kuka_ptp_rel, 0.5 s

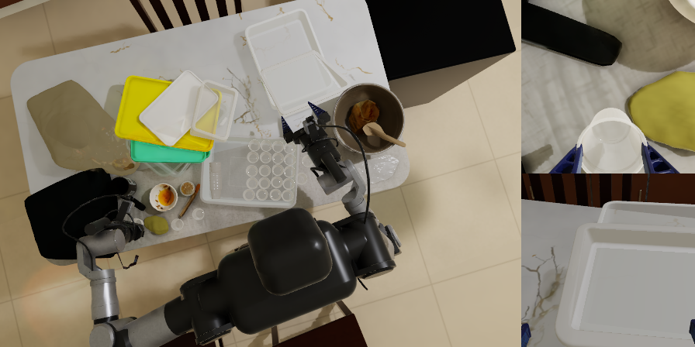R joints 11 -20 4 -134 -9 40 -80, 436 -235 162, 95 12 -29, 13 -99 2, 103. L joints 10 75 4 -104 77 70 116, 279 454 44, 16 -11 -98, -56 -83 0, 40. Camera 185 -8 1410, 8 -3 -100, -36 -93 0

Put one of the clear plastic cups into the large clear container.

L: PTP_REL {A1 3.00, A2 2.89, A3 5.48, A4 -2.77, A5 3.41, A6 2.34, A7 -1.06}
L: GRIP(37.7)
